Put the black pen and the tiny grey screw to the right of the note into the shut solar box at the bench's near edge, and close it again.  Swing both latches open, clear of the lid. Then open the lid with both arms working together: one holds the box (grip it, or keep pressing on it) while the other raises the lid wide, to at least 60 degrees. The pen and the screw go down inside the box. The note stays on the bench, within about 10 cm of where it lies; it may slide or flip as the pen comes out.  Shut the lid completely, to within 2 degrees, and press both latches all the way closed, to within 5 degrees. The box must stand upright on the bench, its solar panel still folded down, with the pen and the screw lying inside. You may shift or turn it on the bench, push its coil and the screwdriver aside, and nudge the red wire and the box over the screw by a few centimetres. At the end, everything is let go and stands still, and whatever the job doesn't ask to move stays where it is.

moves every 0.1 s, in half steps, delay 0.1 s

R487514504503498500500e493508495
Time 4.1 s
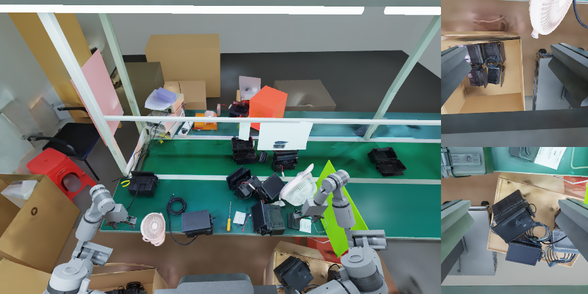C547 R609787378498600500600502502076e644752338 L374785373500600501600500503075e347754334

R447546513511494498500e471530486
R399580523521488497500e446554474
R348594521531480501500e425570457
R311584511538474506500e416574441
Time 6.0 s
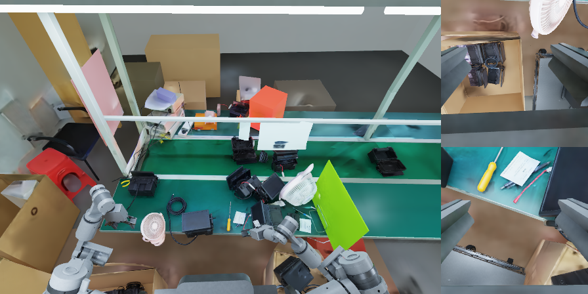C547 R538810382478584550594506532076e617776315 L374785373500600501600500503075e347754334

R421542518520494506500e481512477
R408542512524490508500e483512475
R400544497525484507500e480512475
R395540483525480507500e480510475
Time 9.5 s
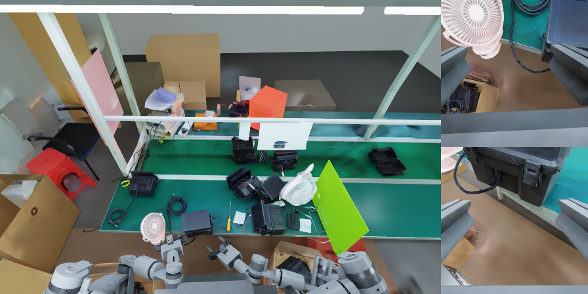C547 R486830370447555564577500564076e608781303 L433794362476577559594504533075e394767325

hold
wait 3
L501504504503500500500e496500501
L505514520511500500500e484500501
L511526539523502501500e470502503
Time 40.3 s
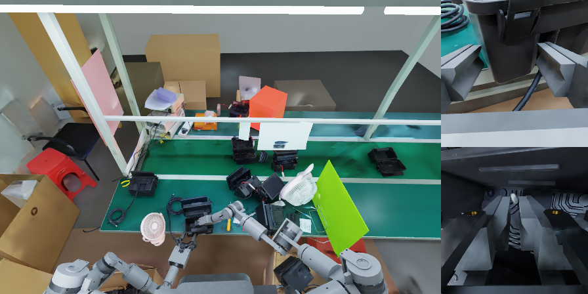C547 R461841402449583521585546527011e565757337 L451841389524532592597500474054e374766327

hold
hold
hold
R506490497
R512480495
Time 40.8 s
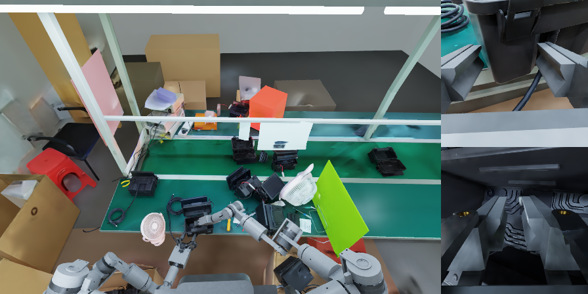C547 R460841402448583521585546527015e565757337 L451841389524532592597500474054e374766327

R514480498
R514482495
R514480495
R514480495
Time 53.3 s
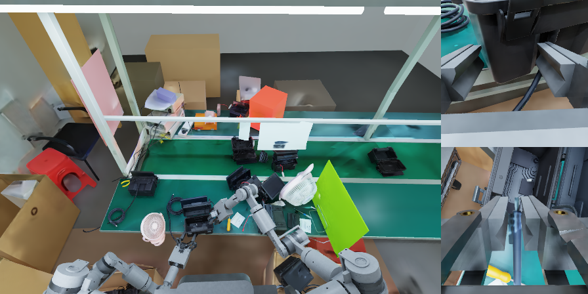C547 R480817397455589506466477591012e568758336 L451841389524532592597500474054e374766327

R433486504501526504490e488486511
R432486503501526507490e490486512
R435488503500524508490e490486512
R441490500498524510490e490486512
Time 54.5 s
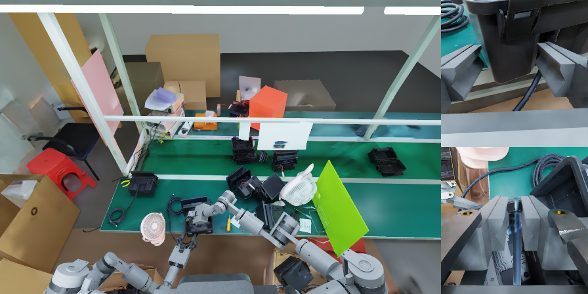C547 R450812398448582525512478597012e562752342 L451841389524532592597500474054e374766327

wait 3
R503512497490502504490
R506522497483504508490
R506524500490502504490
R504526504
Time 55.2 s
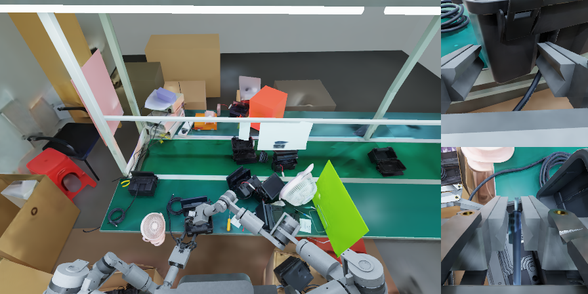C547 R450814397446582520514485598012e563752342 L451841389524532592597500474054e374766327

R501524504
R500524503
R501524504
R501524504
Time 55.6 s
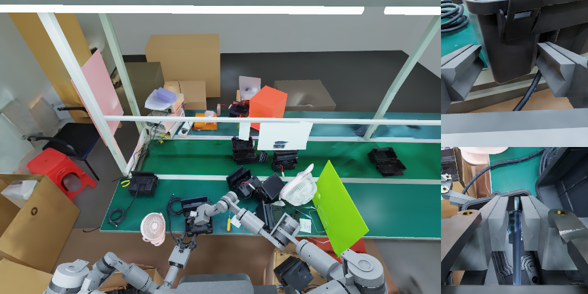C547 R451819399446582520514486598012e563752342 L451841389524532592597500474054e374766327

R501524504
R501526504
R501528504
R500524503
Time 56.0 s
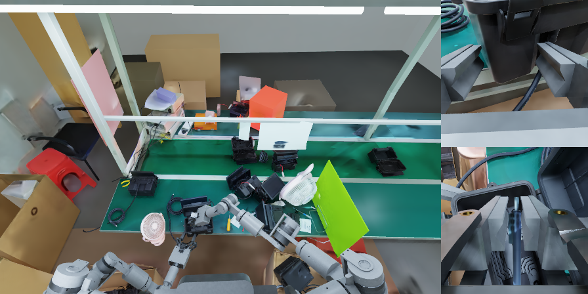C547 R451825400446582520514486598012e562753341 L451841389524532592597500474054e374766327

R500522503
R500524503
R501518501
R500510500
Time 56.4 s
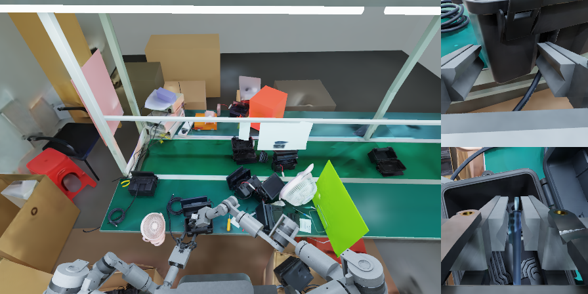C547 R452830401446582520514486598012e561753340 L451841389524532592597500474054e374766327

R500508500
R500508500
R500508500
R497506500
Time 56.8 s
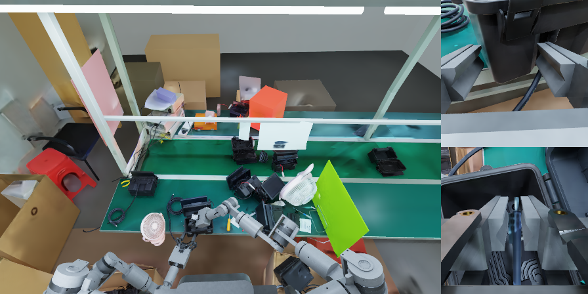C547 R452832401446582520514486598012e561753340 L451841389524532592597500474054e374766327

hold
hold
R500500500500500500514
R500500500500502500508
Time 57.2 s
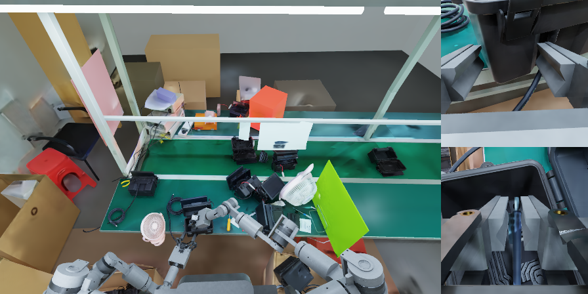C547 R452833401446582519514486598012e560753339 L451841389524532592597500474054e374766327

R500500500500500500506
hold
hold
hold
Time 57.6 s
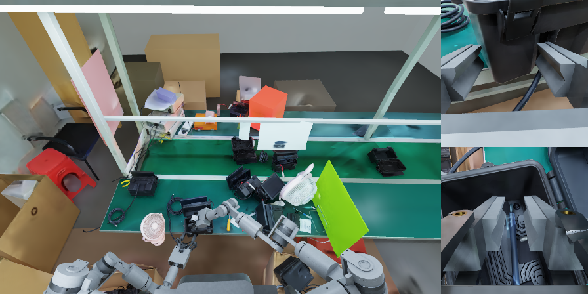C547 R451833400446582519514486598018e560753339 L451841389524532592597500474054e374766327

R500490500
R500480497
R501476499
R499474499
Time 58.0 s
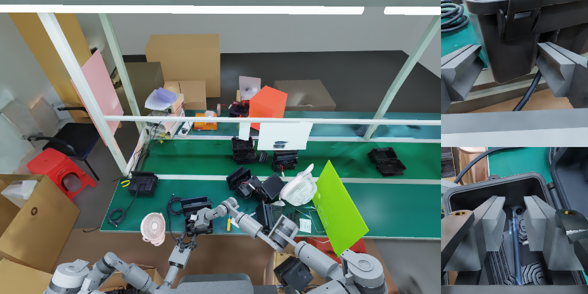C547 R450830399446582519514487598018e560753339 L451841389524532592597500474054e374766327

R501476499
R501476499
R500476500
R499476499
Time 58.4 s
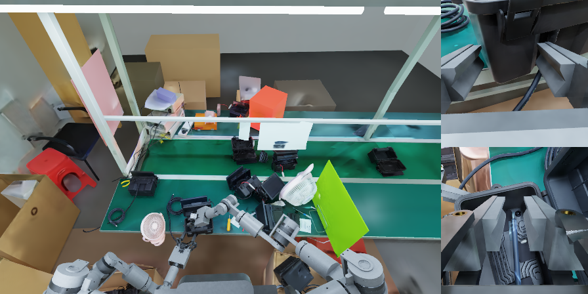C547 R450825399446582519514487598018e562753340 L451841389524532592597500474054e374766327

R500476497
R500474494
R499474496
R499476496
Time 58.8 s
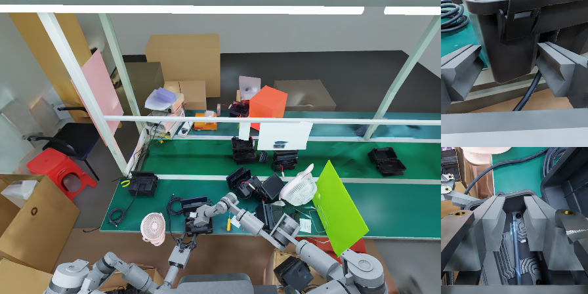C547 R450820398446582519514487598018e562752341 L451841389524532592597500474054e374766327

R499476496
R503474497
R504472499
R504476499
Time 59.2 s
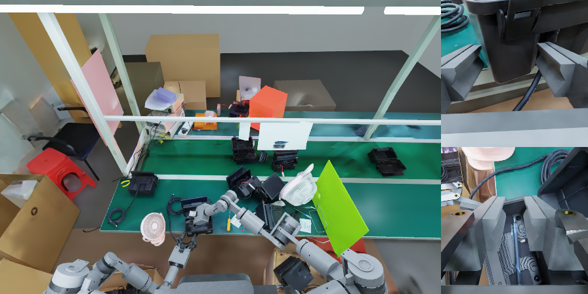C547 R450814397446582519514487598018e563752342 L451841389524532592597500474054e374766327

R508476500500506503500
R513476502498510504500
R513478502500508503500
R514482503500508503500
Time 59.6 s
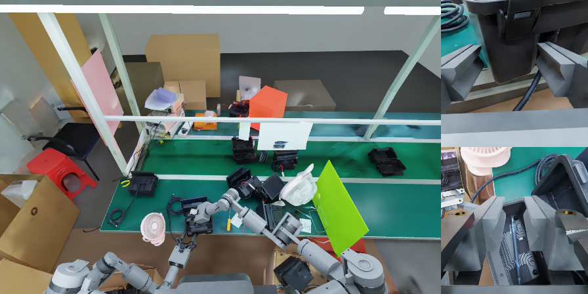C547 R452808397445581521519487597018e565753343 L451841389524532592597500474054e374766327

R517482504500510503500
R520482506500510503500
R520482506500508503500
R518484505500508503500
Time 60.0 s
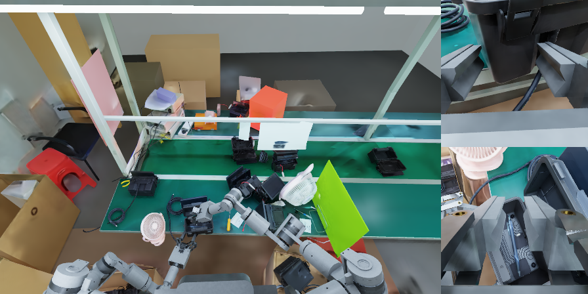C547 R456804398445579525526488596018e568755342 L451841389524532592597500474054e374766327

R518482505500510503534
R518482505500510503534
R518482505500510503524
R518482505500508503506
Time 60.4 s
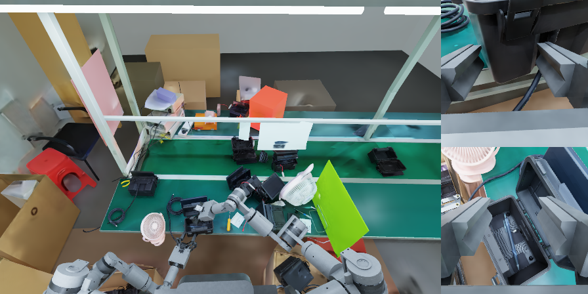C547 R459800399445578529533489594049e571757341 L451841389524532592597500474054e374766327

R518482505500508503500
R520482506498510504500
R520482506498510504500
R518484505500508503500
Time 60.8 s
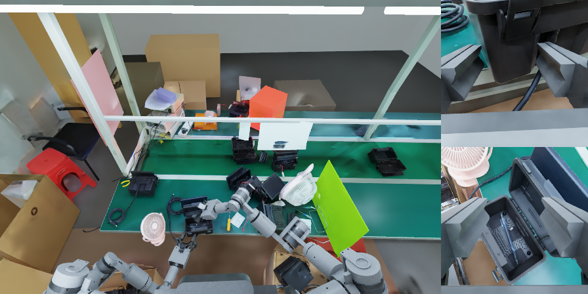C547 R463795400445577532540491591051e574758341 L451841389524532592597500474054e374766327

R508492503
hold
hold
hold
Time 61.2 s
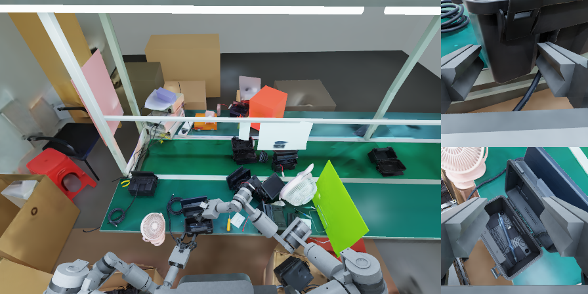C547 R465794401445576534543491590051e574759341 L451841389524532592597500474054e374766327

R499498514500502500500e496498501
R495490551501508504500e484490504
R493486593501514507500e471480507
R497488620501518507500e461470511
R499496623501518507500e457466512
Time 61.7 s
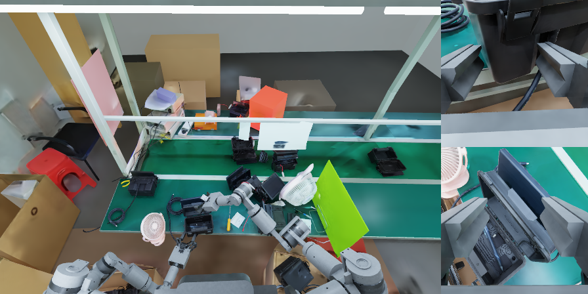C547 R466793416446575539550492586051e571756342 L451841389524532592597500474054e374766327

R498508610500516506500e456464511
R496522588498512504500e457462510
R493524561497508503500e463466507
R490524536497506503500e472472505
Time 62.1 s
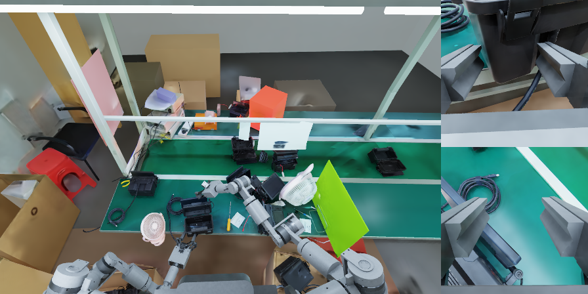C547 R466796438448573544559494580051e562748344 L451841389524532592597500474054e374766327

R492518515e483484502
R497504506e494492503
hold
hold
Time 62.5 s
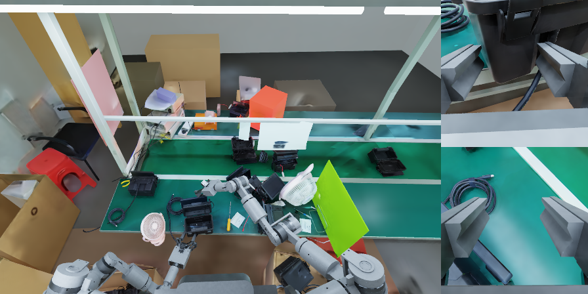C547 R465799441448573544561495579051e559745345 L451841389524532592597500474054e374766327

hold
hold
R499510501500500500511
R499518501500500500511
R499520501500500500509
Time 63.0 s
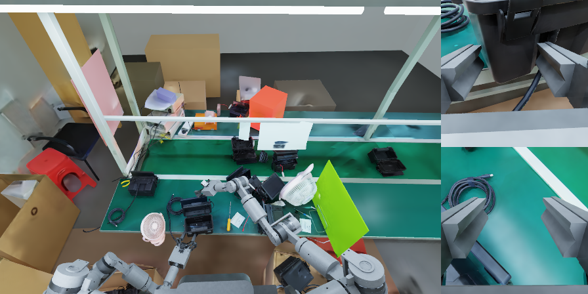C547 R465800442448573544561495579056e559745345 L451841389524532592597500474054e374766327

R500520503
R502514490
R502510479
R504506475
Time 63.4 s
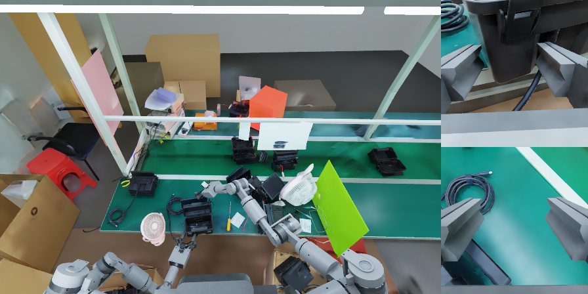C547 R465803441448573545561495579061e559747343 L451841389524532592597500474054e374766327

R504502472
R504502472
R505502473e517518495
R505502473e519516497
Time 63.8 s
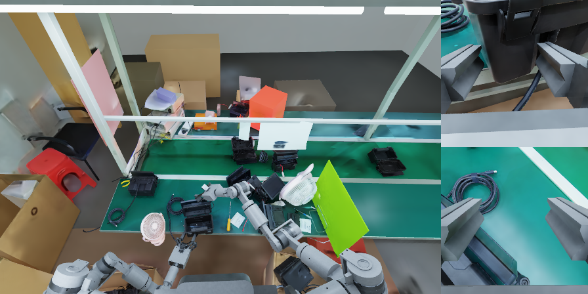C547 R465802436448572546561495579061e561752339 L451841389524532592597500474054e374766327

R505500473
R504500472
R504502472
R505502470
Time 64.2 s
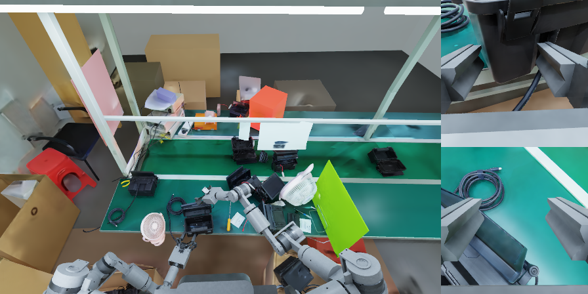C547 R466801431448572546562495579061e564755337 L451841389524532592597500474054e374766327

R505502470e517512498
R504504472e520512501
R505506473
R505508473
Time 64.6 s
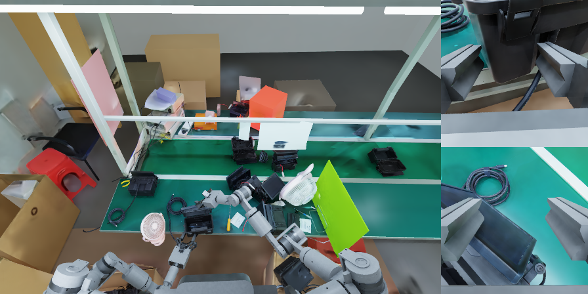C547 R466801425447572546562495579061e567759335 L451841389524532592597500474054e374766327

R507510472501498501500
R505508473503498503500
R505510473503500503500e530522488
R505512473504500504500e536522489
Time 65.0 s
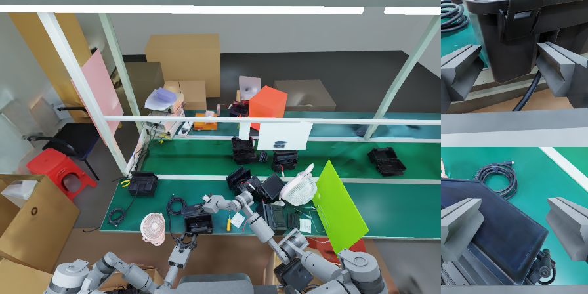C547 R467802418446570546561495579061e569763330 L451841389524532592597500474053e374766327

R505514476504500504500
R505516476504500504500
R505514476504498504500
R505516476503500503500
